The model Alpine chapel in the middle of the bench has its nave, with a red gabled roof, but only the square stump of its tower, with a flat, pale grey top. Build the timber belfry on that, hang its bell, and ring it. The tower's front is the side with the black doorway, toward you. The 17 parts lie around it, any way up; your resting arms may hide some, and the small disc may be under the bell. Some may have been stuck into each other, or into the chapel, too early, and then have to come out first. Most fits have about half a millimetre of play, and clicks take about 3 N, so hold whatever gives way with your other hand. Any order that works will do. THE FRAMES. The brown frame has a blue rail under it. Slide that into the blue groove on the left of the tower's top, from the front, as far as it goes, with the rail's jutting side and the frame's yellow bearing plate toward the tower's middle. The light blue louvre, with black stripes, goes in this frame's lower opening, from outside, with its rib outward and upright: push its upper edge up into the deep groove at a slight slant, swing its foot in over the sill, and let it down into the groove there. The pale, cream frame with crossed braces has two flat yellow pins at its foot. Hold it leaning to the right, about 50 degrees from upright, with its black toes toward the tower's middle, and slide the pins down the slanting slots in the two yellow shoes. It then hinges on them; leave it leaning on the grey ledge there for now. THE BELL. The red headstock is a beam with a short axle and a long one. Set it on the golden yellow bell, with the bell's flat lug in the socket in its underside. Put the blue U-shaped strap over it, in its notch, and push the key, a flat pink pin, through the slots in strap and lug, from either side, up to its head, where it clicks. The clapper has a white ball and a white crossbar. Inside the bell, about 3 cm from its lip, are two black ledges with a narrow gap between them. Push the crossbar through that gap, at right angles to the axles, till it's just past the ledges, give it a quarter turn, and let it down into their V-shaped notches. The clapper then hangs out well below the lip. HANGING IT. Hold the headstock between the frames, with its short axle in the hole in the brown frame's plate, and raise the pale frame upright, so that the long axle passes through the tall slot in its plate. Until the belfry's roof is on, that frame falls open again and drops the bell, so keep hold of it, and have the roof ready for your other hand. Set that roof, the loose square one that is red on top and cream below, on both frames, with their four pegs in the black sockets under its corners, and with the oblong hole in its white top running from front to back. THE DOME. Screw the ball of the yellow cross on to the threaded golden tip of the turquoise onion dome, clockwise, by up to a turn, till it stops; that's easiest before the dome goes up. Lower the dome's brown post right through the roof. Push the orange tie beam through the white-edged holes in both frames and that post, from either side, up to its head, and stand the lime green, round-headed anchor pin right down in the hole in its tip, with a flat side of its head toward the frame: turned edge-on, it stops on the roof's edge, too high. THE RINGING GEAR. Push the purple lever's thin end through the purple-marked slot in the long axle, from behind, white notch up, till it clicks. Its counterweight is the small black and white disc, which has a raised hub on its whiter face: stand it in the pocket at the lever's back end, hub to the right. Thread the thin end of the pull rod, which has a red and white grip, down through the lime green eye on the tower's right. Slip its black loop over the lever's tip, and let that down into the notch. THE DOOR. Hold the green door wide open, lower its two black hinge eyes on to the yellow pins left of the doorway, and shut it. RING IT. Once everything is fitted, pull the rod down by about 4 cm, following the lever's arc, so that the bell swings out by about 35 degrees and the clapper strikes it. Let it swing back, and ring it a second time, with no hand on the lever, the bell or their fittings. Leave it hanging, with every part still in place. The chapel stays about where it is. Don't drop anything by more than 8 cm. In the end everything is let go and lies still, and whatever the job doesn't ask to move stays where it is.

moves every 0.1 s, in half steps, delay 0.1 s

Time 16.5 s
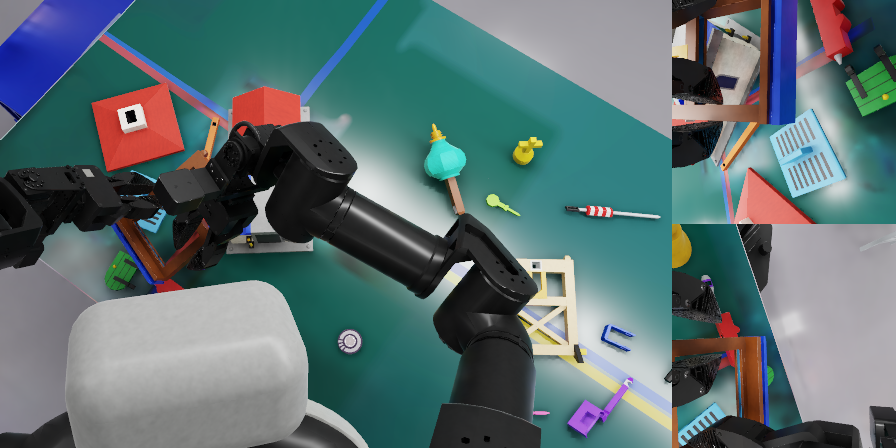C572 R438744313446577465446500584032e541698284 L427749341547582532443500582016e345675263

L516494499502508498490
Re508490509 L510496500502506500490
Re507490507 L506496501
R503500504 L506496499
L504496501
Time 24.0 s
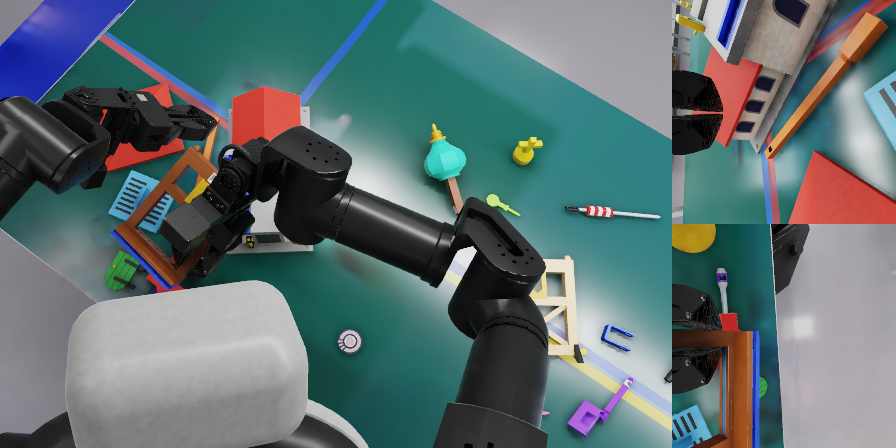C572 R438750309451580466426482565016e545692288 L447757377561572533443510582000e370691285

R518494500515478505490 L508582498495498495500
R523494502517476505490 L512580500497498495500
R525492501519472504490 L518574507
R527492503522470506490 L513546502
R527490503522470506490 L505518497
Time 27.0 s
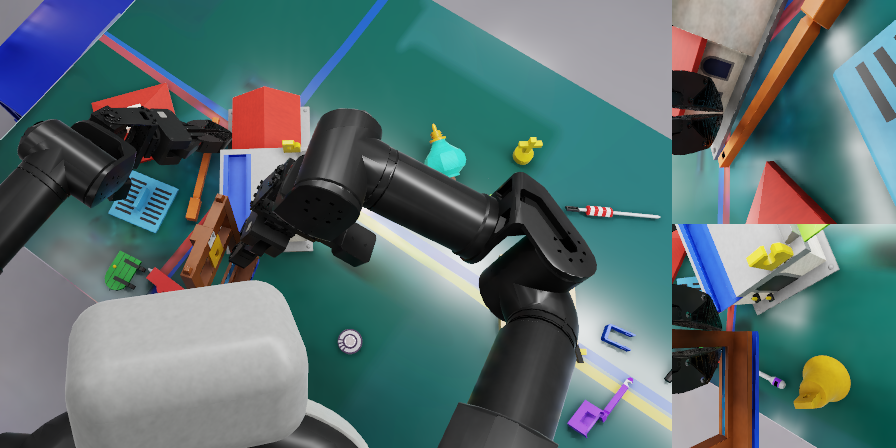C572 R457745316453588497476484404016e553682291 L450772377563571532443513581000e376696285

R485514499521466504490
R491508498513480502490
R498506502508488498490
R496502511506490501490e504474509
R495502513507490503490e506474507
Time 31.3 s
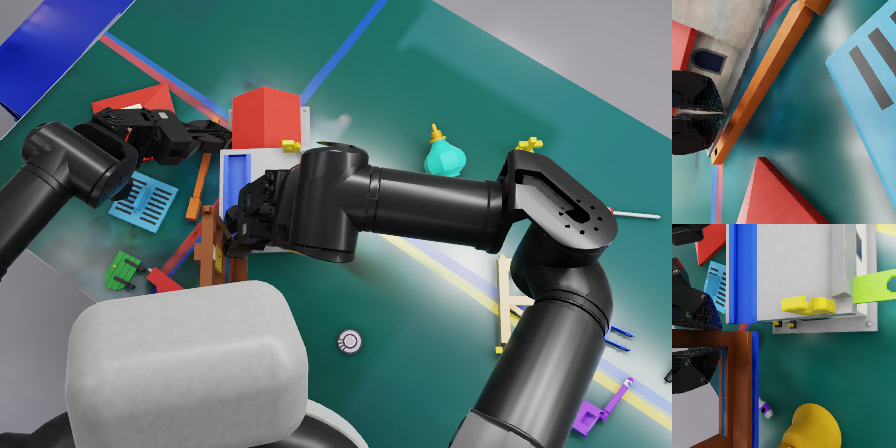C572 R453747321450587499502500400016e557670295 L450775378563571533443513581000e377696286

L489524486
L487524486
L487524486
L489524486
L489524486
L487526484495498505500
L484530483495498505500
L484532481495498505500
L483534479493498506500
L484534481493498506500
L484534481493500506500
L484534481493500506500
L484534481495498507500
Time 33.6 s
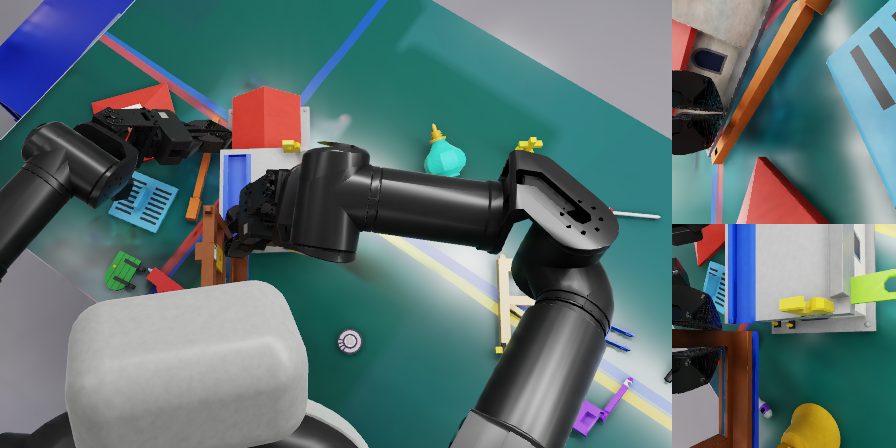C572 R453747321450587499502500400016e557670295 L450775378563570533443513581000e377696286

R500500512 L483534479493498506500
R501502514 L483534479493498506500
R501502514 L483534479493498506500
R500500512 L483534479495498507500
R500500512 L483534479495498507500
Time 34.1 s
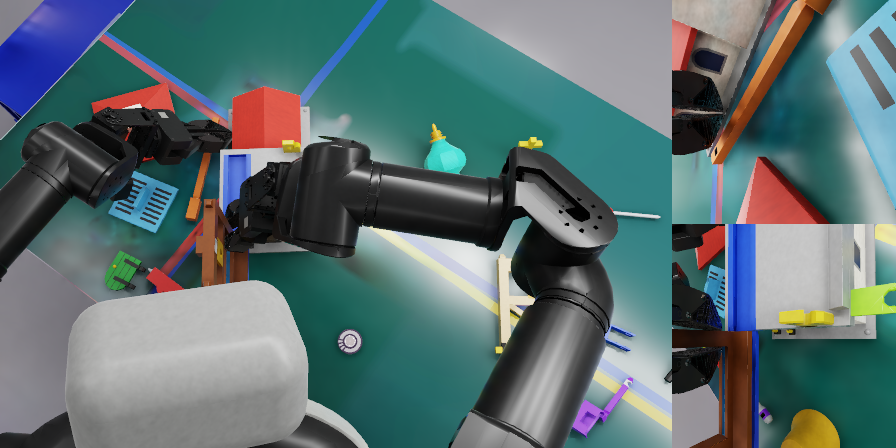C572 R454747323450587499502500400016e557670295 L450775378563570533443513581000e377696286

R500500512 L483534479493500506500
R501500514 L483534479493500506500
R501500514 L482534479493500506500
R501500516 L483534479493498506500
R501500516 L483534479493498507500
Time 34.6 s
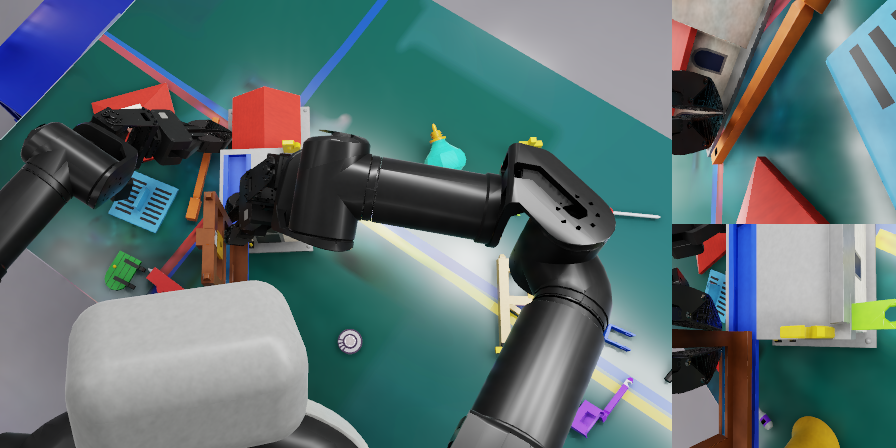C572 R453747326450587499502500400016e556669296 L450775378563570533443513581000e377696286

R500500512 L483534479493498507500
R500502512 L483534479493500506500
R501502514 L483534479493500506500
R501500516 L482534479493500506500
R500500512 L483534479493498507500
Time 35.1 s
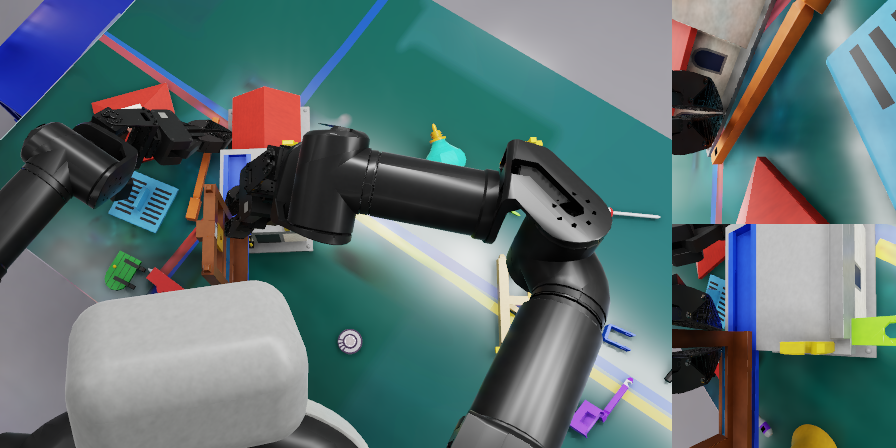C572 R453747329450587499502500400016e555668296 L450775378563570533443513581000e377696286

R500500512 L483534479493498507500
R501500514 L483534479493500507500
R501500516 L483534479493500506500
R500502512 L483534479493500506500
R500500512 L483534479493498506500
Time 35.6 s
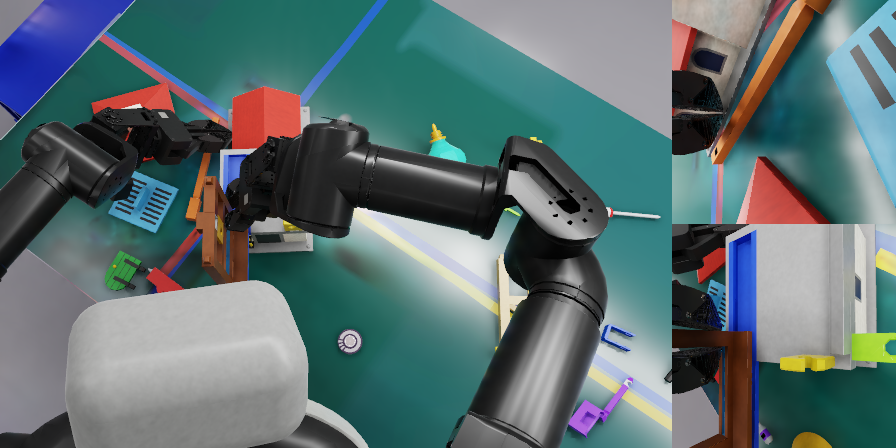C572 R453747332450587499502500400016e554668297 L450775378563570533443513581000e377696286

R501500514 L483534479493498506500
R501500516 L483534479493498506500
R501500514 L483534479493500507500
R502500512 L483534479493500507500
R501500514 L483534479493498506500
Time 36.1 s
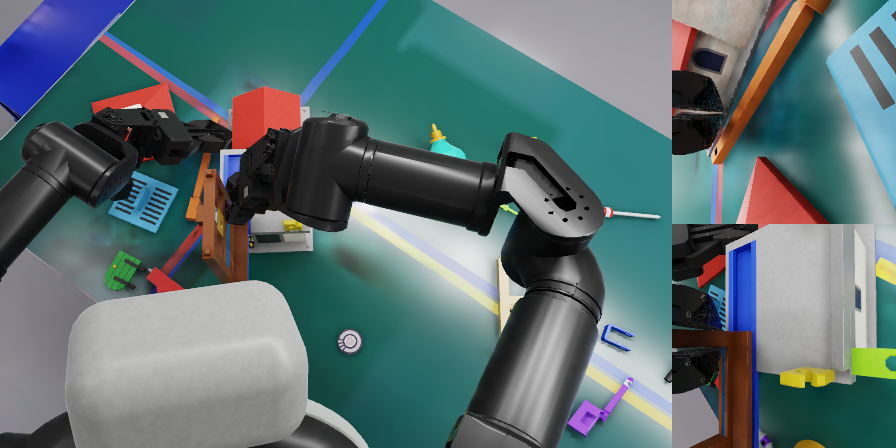C572 R453747334450587499502500400016e553667298 L450775378563570533443513581000e377696286

R501500516 L483534479493498506500
R501500514 L483534479495498505500
R501500514 L483534479495498505500
R501500516 L483534479493500507500
R501500516 L483534479493500507500
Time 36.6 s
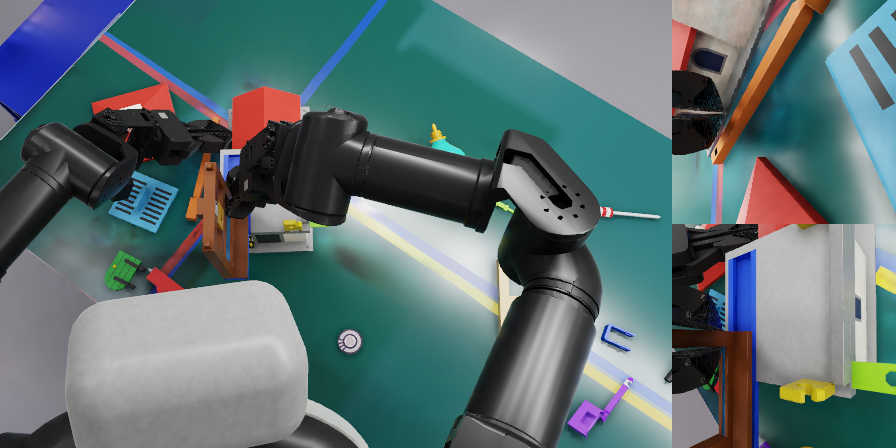C572 R453747337450587499502500400016e552667298 L450775378563570533443513581000e377696286

R500500512 L483534479493500506500
R501500514 L483534479493498506500
R501500514 L482534479493498506500
R501500516 L483534479493498507500
R503500514 L483534479493498507500
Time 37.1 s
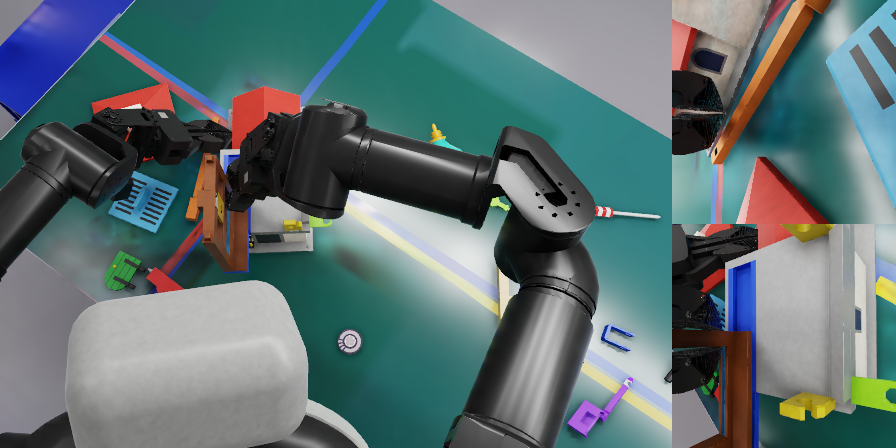C572 R453747340450587499502500400016e551666299 L450775378563570533443513581000e377696286

R501500514 L483534479493500506500
R501500514 L483534479493500506500
R501500516 L482534479493498506500
R501500514 L483534479493498507500
R501500514 L483534479493498507500
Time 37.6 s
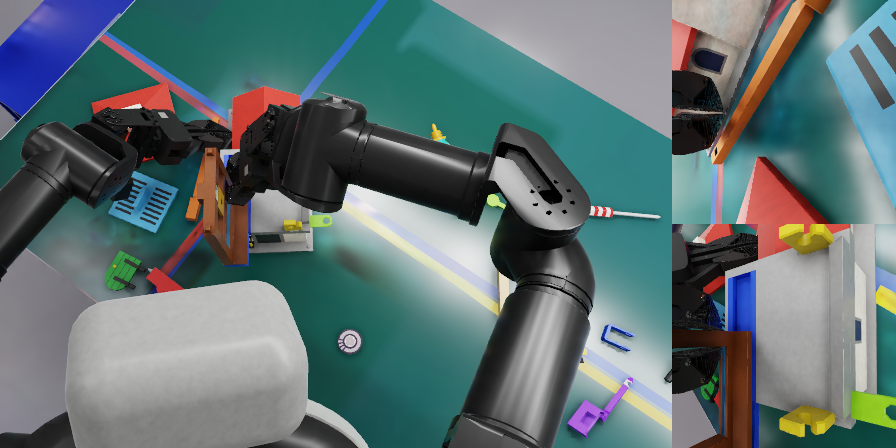C572 R453747343450587499502500400016e550666299 L450775378563570533443513581000e377696286

R501500514 L483534479493500506500
R501500514 L483534479493500506500
R502500512 L482534479493500506500
R503500514 L483534479493498507500
R501500516 L483534479493498507500
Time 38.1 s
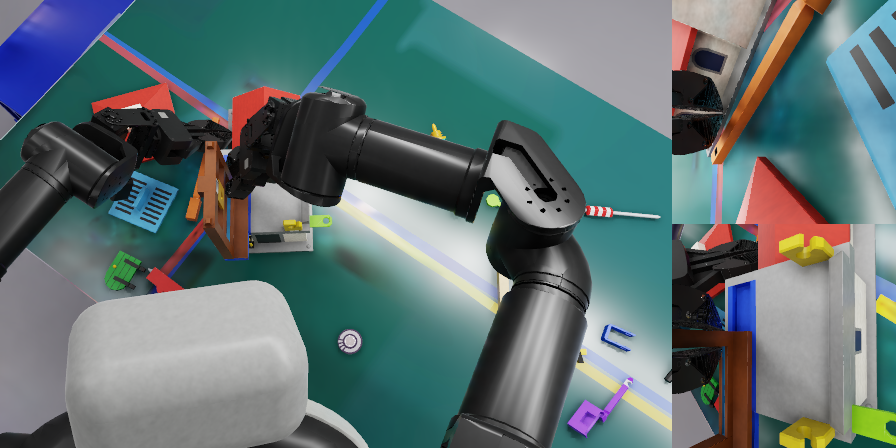C572 R453747345450587499502500400016e549666300 L450775378563570533443513581000e377696286

R502500518 L483534479493500507500
R501500514 L483534479495500505500
R501500514 L483534479495500505500
R501500514 L483534479493498506500
R501500514 L483534479493498506500
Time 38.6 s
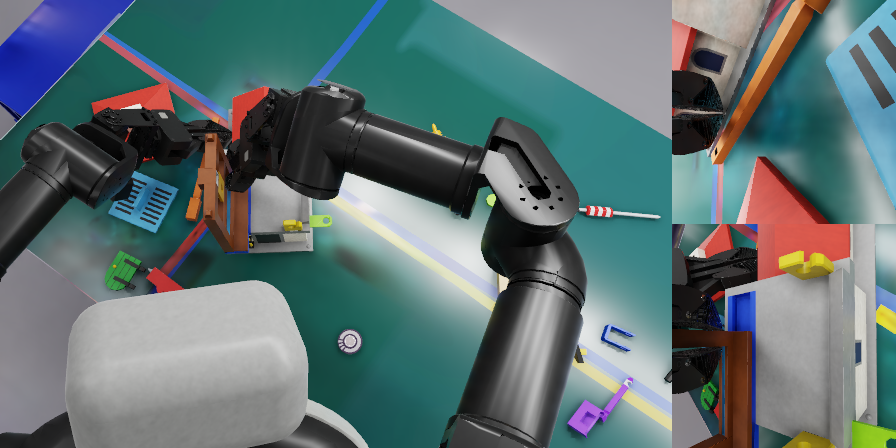C572 R453747348450587499502500400016e547665300 L450775378563570533443513581000e377696286

R502500512 L483534479493498507500
R503500514 L483534479493500507500
R501500516 L483534479493500506500
R501498516 L483534479493500506500
R501498514 L482534479493498506500
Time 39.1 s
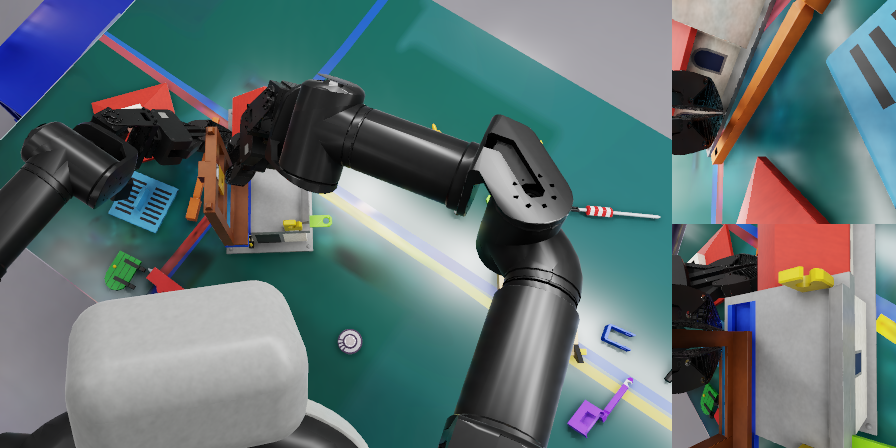C572 R453747350450587499502500400016e546665301 L450775378563570533443513581000e377696286

R501498514 L483534479493498507500
R501498516 L483534479493498507500
R501498516 L483534479493500506500
R501498516 L483534479493500506500
R501498516 L482534479493498506500
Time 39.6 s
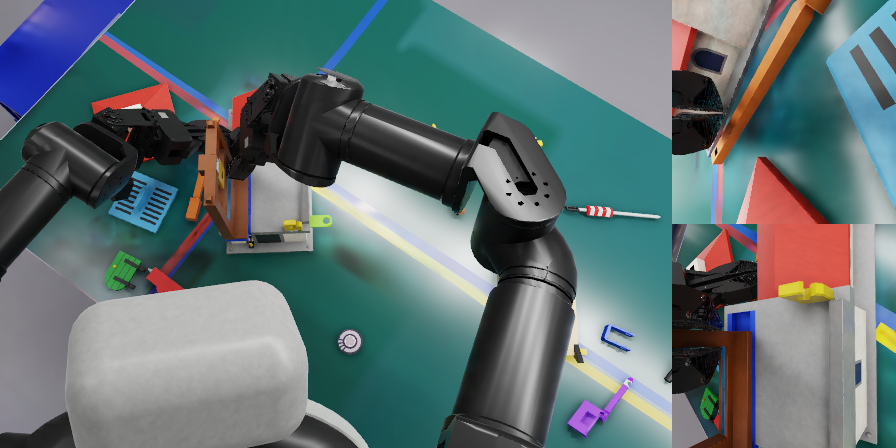C572 R453747353450587499502500400016e544665301 L450775378563570533443513581000e377696286

R501498516 L483534479493498507500
R501498516 L483534479493498507500
R501498514 L483534479493500506500
R501498516 L483534479493500506500
R501498516 L482534479493500506500
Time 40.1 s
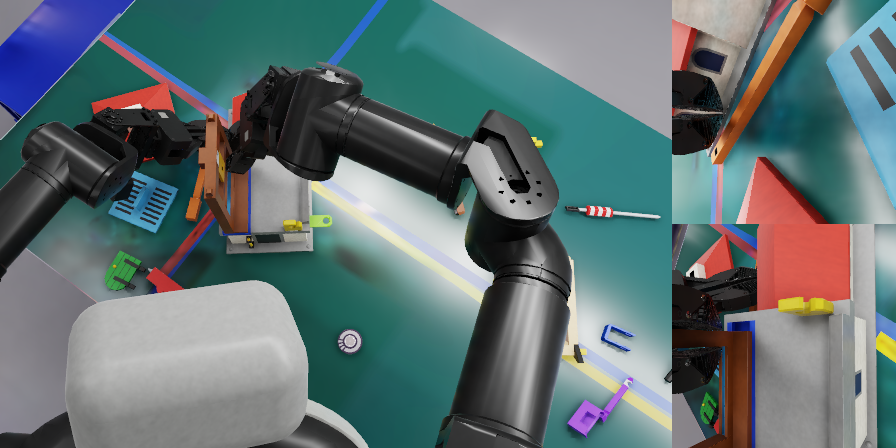C572 R453748356450587499502500400016e542665302 L450775378563570533443514581000e377696286

R502498518 L483534479493498507500
R501498514 L483534479493498507500
R503498514502502500490 L483534479493500507500
R503496516504502499490 L483534479495500505500
R503496516 L483534479495500505500
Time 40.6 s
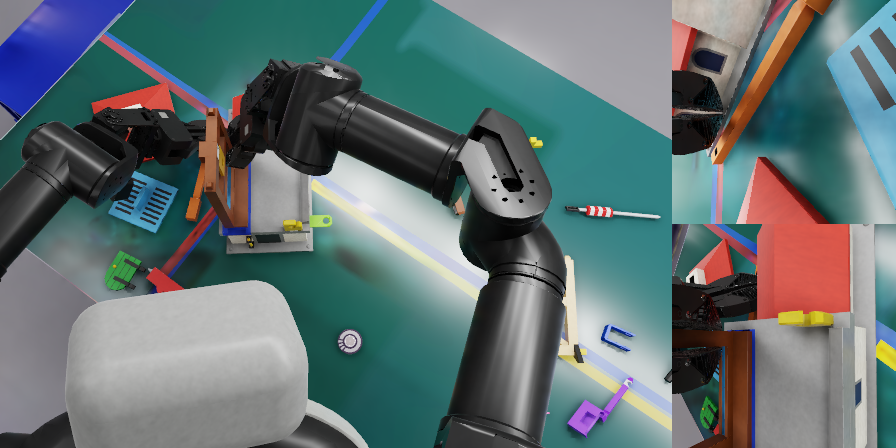C572 R452748358450587499502500400016e541665302 L450775378563570533443513581000e377696286

R502498512 L482534479493498506500
R502498512 L483534479493498507500
R502496512 L483534479493498507500
R502496512 L483534479493500506500
R502498512 L483534479493500506500
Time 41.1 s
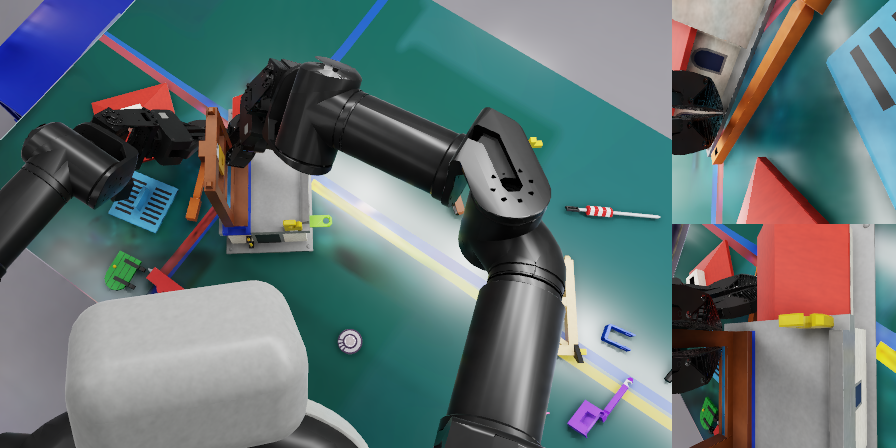C572 R452748358451587499502500400016e541665302 L450775378563570533443513581000e377696286

R502496512 L482534479493500506500
R500500500500500500490 L483534479493498507500
L483534479493498507500
L483534479493498507500
L482534479493500506500
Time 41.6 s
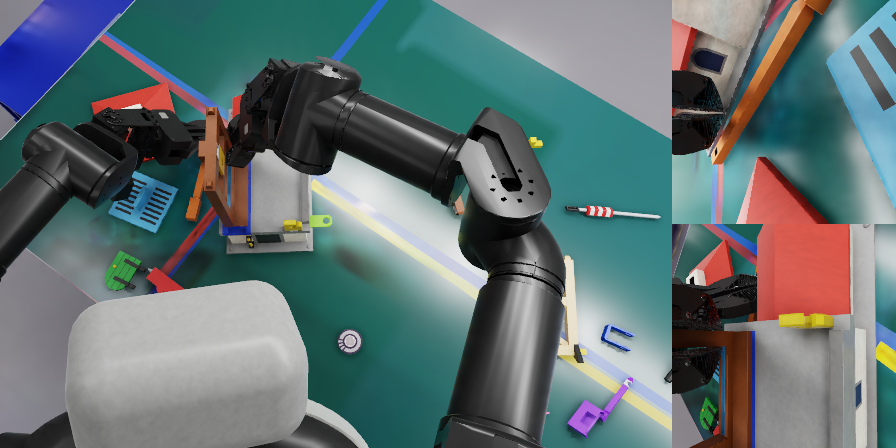C572 R452748358451587499502500400016e541665302 L450775378563570533443513581000e377696286

L482534479493500506500
L483534479493500506500
L483534479493498507500
L483534479493498507500
L483534479493500507500
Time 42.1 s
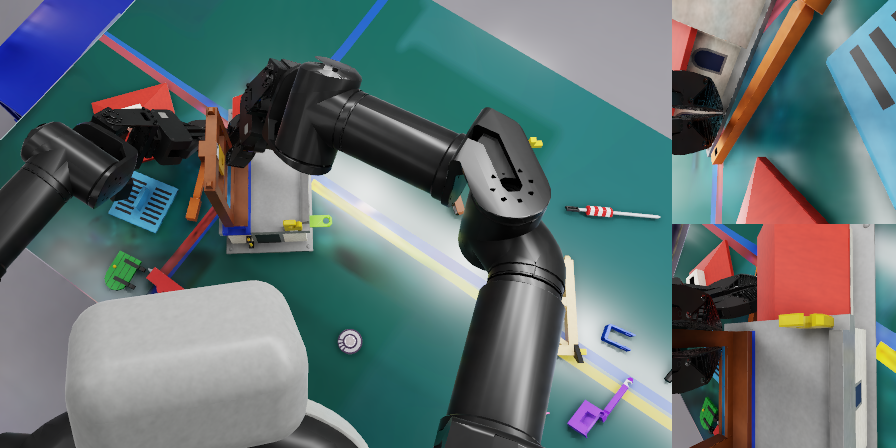C572 R452748358451587499502500400016e541665302 L450775378563570533443513581000e377696286

L483534479493500506500
L483534479493500506500
L483534479493498506500
L483534479493498506500
L483534479493498506500
R500500500500500500522 L483534479495500507500
R500500500500500500522 L483534479495500507500
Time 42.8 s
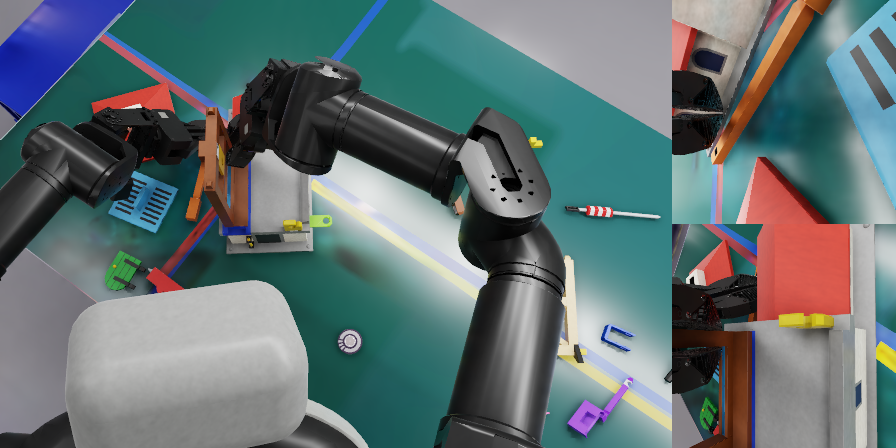C572 R452748358451587499502500400017e541665302 L450775378563570533443513581000e377696286

R500500500500500500519 L483534479493498506500
R501502496498500500508 L483534479493498506500
R501504496 L483534479493498506500
R501504496 L483534479493498506500
R502502498 L483534479493498506500
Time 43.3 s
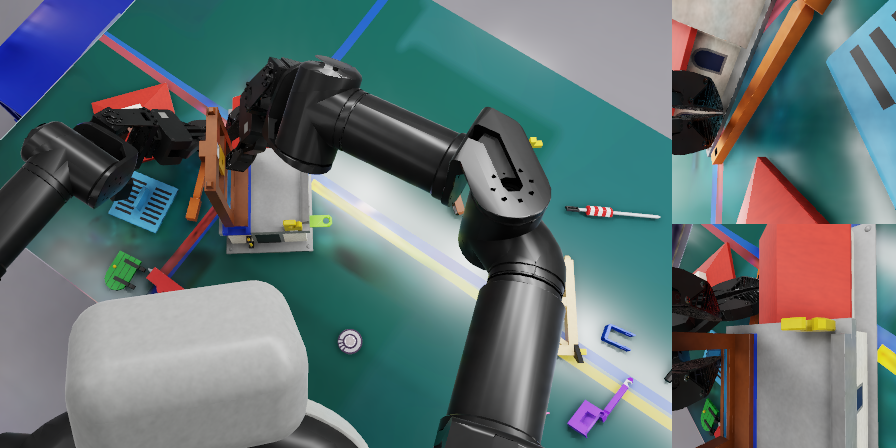C572 R452747358450587499502500400036e541665302 L450775378563570533443513581000e377696286

L482534479493500506500
L483534479493500506500
L483534479493498507500
L483534479493498507500
L483534479493498507500
L482534479493500506500
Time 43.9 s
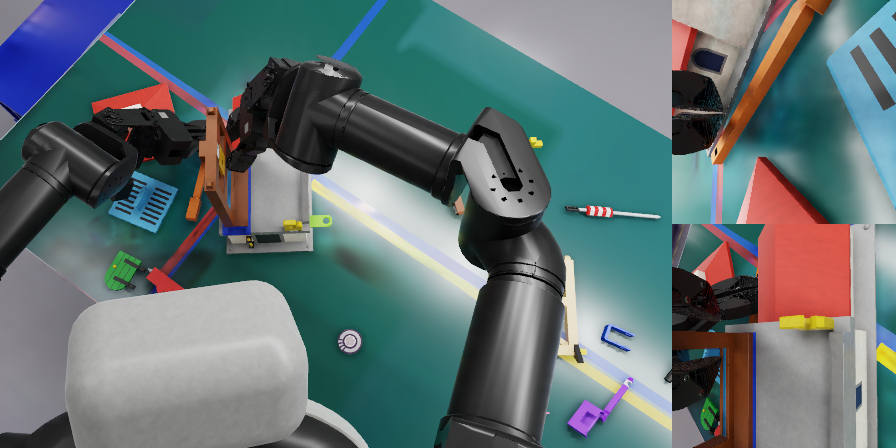C572 R452747358450587499502500400036e541665302 L450775378563570533443513581000e377696286

L483534479493500506500
L483534479495498505500
L483534479495498507500
L483534479493500507500
L483534479493500506500
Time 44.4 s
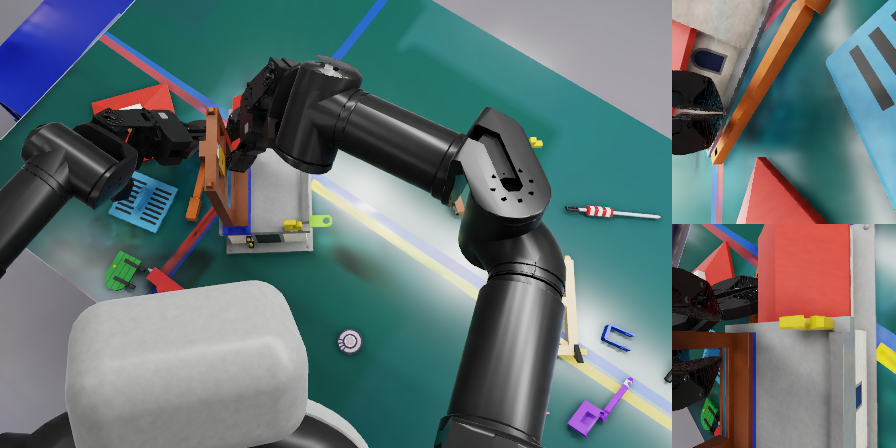C572 R452747358450587499502500400036e541665302 L450775378563570533443513581000e377696286

L482534479493500506500
L482534479493498506500
L483534479493498507500
L483534479493498507500
L483534479493498506500
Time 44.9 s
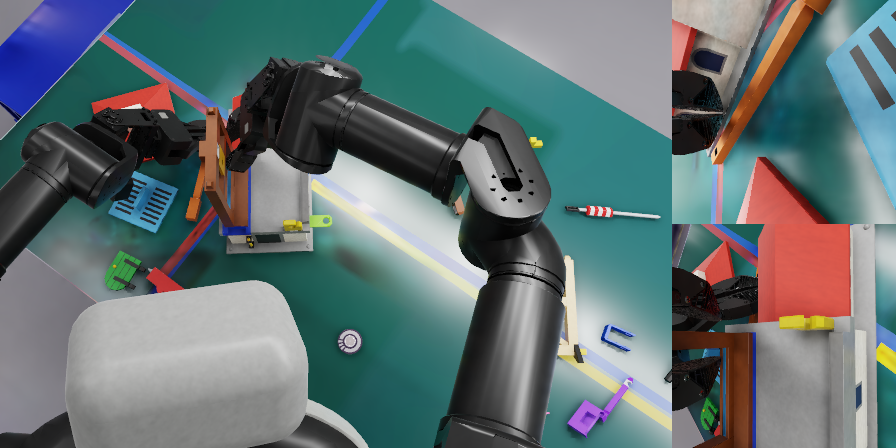C572 R452747358450587499502500400036e541665302 L450775378563570533443513581000e377696286

L483534479493500506500
L482534479493500506500
L482534479493498506500
L483534479493498507500
L483534479493498507500
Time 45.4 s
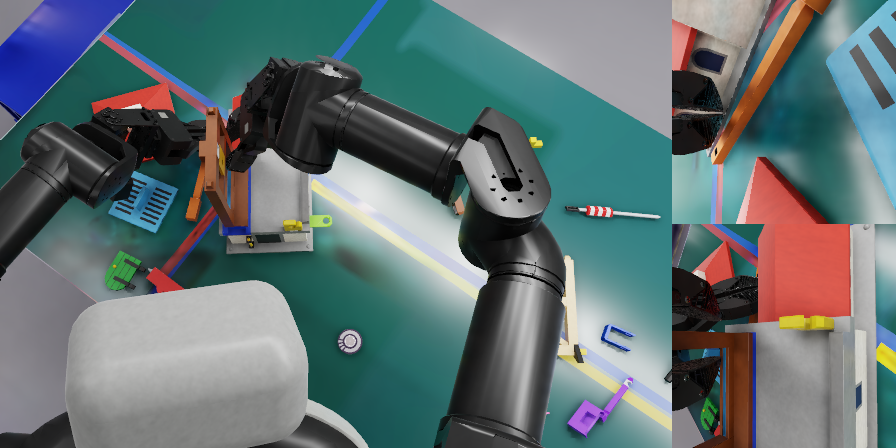C572 R452747358450587499502500400036e541665302 L450775378563570533443513581000e377696286

L483534479493500506500
L483534479493500506500
L482534479493500506500
L483534479493498507500
L483534479493498507500
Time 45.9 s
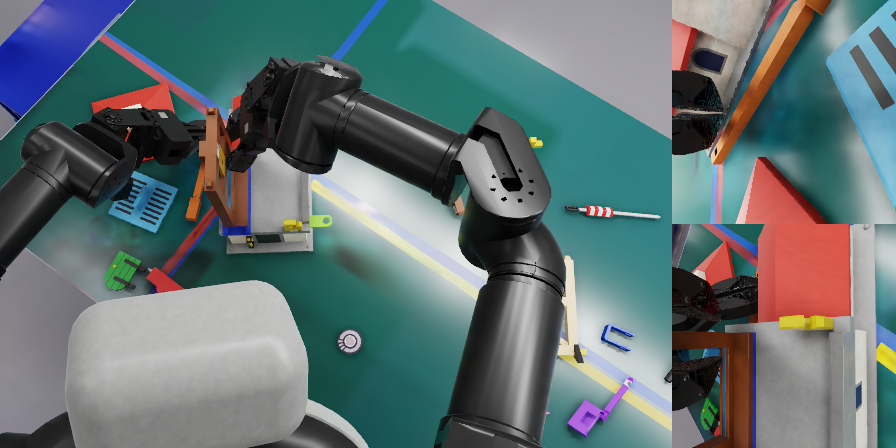C572 R452747358450587499502500400036e542664302 L450775378563570533443514581000e376696285

R514478499 L470512473493500507500
R528458498500502498500 L458490466495500505500
R544456493497510495495 L446468466
R547468482494516491495 L453446477
R545480479494516491500 L461438489
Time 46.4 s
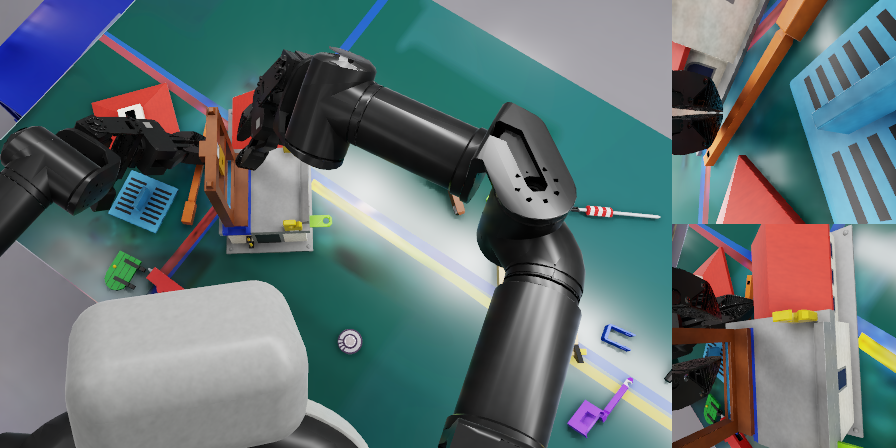C572 R462741355455589499493495400033e548660301 L440770371561574530442515580000e367692281

R544482477493516493500 L459442488
R552488473490520492500 L454444483
R556490472492520489500 L450444486
R553492471492520489500 L452444483
R555492471490520490500 L453442481
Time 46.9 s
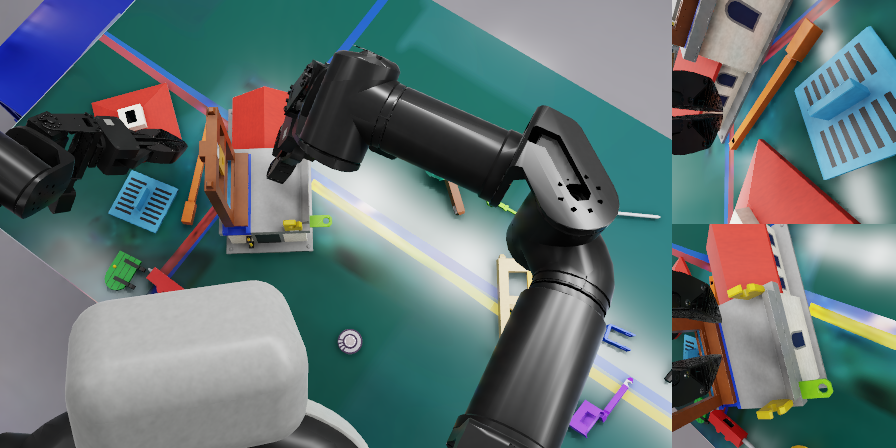C572 R475740348462593498477489403032e555659299 L430759366561573530442515580000e357685275

R553496471490520492500 L452444483
R553498471492520491500 L452444483
R557498468490520490500e524490489 L451442481
R553498469490520490500e523484491 L452444483
R560498476491520487500 L452444483
